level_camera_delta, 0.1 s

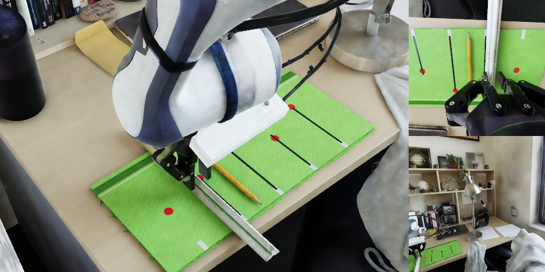R -19 665 567, 1 100 1, -76 1 -65, 28. Camera 701, -1 71 70, 100 1 0

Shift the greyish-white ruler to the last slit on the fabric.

R499503504500500501499
